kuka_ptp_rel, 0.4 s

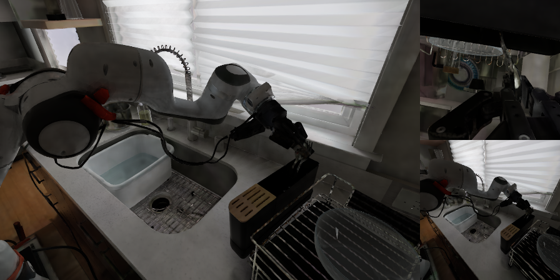R joints -29 40 17 -67 -77 97 96, 652 -456 242, -21 -88 -42, 98 -17 -13, 11. Camera 156 -567 560, 63 57 -52, 66 -75 -2

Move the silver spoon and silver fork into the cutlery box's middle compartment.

PTP_REL {A1 1.15, A2 -0.70, A3 -0.54, A4 6.17, A5 1.11, A6 -0.99, A7 -6.85}
GRIP(0.2)
